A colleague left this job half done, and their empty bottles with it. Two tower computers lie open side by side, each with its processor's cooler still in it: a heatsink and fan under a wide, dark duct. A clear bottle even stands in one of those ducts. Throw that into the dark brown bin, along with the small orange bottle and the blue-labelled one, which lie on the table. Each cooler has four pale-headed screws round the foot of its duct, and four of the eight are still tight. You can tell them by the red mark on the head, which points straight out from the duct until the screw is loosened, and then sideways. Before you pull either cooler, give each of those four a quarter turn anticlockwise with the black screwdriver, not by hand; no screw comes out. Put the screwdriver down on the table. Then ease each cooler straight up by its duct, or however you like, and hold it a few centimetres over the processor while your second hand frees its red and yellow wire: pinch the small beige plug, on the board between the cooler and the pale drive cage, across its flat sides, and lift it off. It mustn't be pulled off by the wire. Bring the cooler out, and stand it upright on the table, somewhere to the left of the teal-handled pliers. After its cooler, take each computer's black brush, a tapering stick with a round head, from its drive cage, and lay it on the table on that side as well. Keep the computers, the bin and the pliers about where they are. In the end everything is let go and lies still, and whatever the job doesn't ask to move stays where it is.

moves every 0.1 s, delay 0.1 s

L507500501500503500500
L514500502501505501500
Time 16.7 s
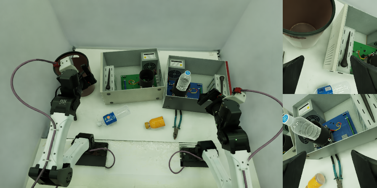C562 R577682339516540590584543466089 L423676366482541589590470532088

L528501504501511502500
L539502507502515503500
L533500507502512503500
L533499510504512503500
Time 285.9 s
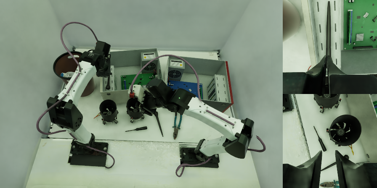C562 R498691330432571519525497597025 L447696385497586550600499507000

R523517504494511491500 L501490501
R521517503494510492500 L501491501
R519517503494510492500 L501495500
R519517503494509492500
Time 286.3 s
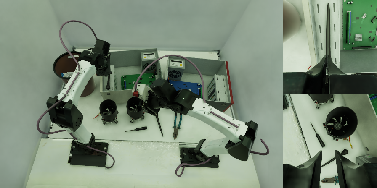C562 R502691330434572523531497595025 L447694385497586551600499507000

R520516503494509492500
R519516503494509492500
R516517502495508492500
R513517500495507492500
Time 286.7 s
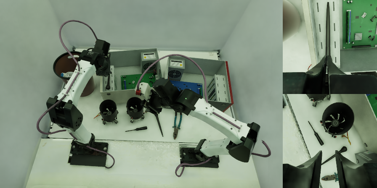C562 R505691331436572526535497594025 L447694385498586551600499507000

R511517500495506493500
R510517500494505493500
R510517500494505493500
R508515500495504494500
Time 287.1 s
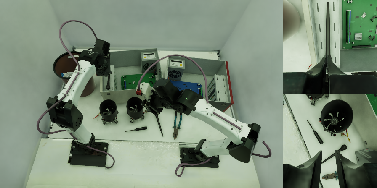C562 R506692331438573527537498593025 L447694385498586551600499507000

R506513501496503495500
R503510501497502496500
R501506501
R499502501
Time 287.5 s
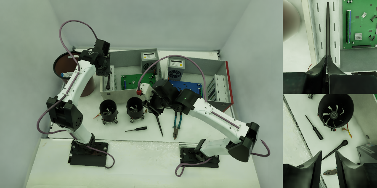C562 R508695331442578526540499592025 L447694385498586551600499507000

R499498500
R498497500
R499497500
R499497500
R499497500
R499497500
R499497500
R499497500
R499497500
R499497501 L500503500500500500526
R499498500 L500507501500500500526
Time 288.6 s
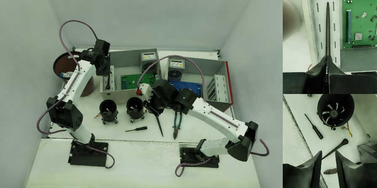C562 R508696331443578525540499592025 L447694385498586551600499507001

R499498500 L500514500500500500522
R499498500 L500522500
R499498500 L499530497
R499498500 L499528496
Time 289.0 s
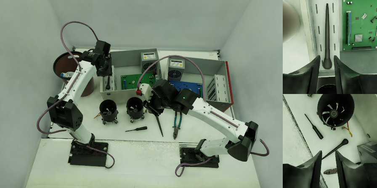C562 R508696331443578525540499592025 L447697386498586551600499507025

R499498500 L499520498
R499498501 L500513499
R499498501 L500509499503500499500
R499498500 L499509498
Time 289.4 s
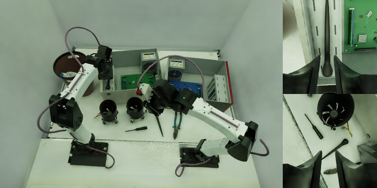C562 R508696331443578525540499592025 L447704386497587549600499507025

R499498500 L499506496
R499498500 L498505496
R499498501 L498505496
R499498501 L498506495
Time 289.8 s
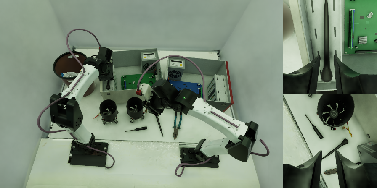C562 R508695331443578525540499592025 L448707386497587550600499507025

L498505494
L498504494
L498502494
L498500494
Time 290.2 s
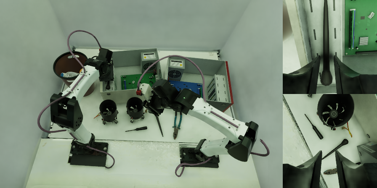C562 R508695331443578526540499592025 L448709386497587550600499507025

L498499494
L498498494
L497499493
L497499493
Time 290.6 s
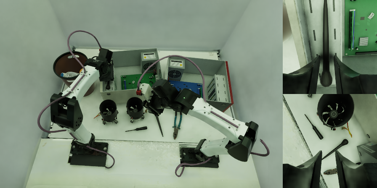C562 R508695331443578526540499592025 L448709386497586550600499507025

L498498494
L499497497
hold
hold
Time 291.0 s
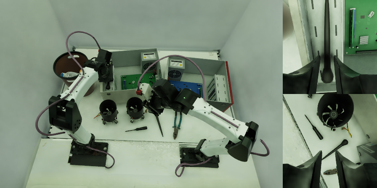C562 R508695331443578526540499592025 L447708385498586551600499507025

L500503499
hold
hold
hold
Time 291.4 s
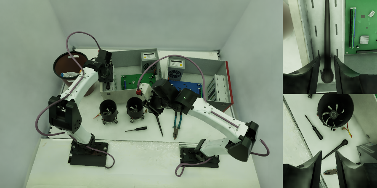C562 R508695331443578526540499592025 L447709385498586551600499507025

hold
L500500501500500500474
L500500501500500500474
L500496501500500500484
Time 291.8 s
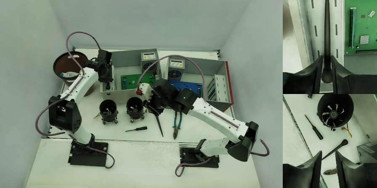C562 R508695331443578526540499592025 L447709385498586551600499507014

L500492500500500500489
L500481500500500500489
L500470500500500500489
L500461501
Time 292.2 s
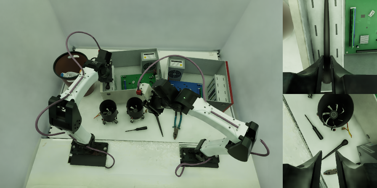C562 R508695331443578526540499592025 L447707385498586551600499507012

L500460499
L499472496497500501490
L498483493495500502490
L498495494494500502490
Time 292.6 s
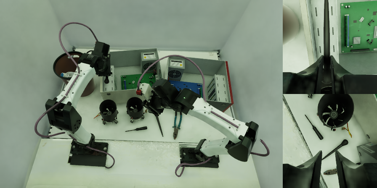C562 R508695331443578526540499592025 L448694386499583556600497506012

L499502495494500502490
L499505497495500502490
L500504499496500501490
L500503500497500501490
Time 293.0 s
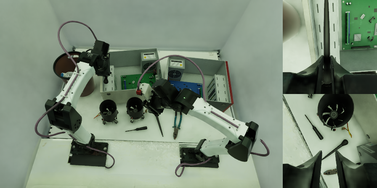C562 R508695331443578526540499592025 L447693385498585553600498506012

L500502501497500501490
L500502501
hold
hold
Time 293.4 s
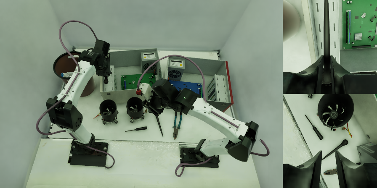C562 R508695331443578526540499592025 L447694385498586551600499507012

hold
hold
hold
hold
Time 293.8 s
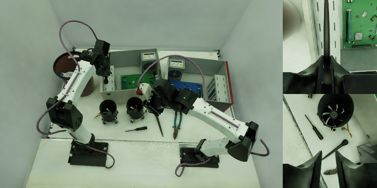C562 R508695331443578526540499592025 L447694385498586551600499506012

hold
L495500494
L490501487
L482502475500499500490
L475503464500498499490
L471500461501497499490
L470501461502497498490
